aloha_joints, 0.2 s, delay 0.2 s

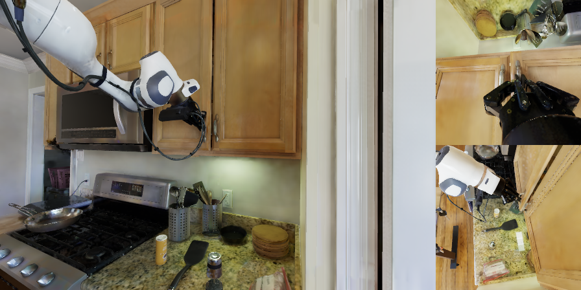R joints -1 -3 -4 -109 -3 160 5, 724 -61 604, 81 -10 -58, 12 99 1, 14. Camera 48 -461 519, 90 43 1, 43 -90 2
[-0.022, -0.050, -0.065, -1.900, -0.057, 2.798, 0.093, 0.15]

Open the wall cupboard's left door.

[-0.145, -0.448, 0.114, -2.279, -0.353, 2.751, 0.495, 0.00]
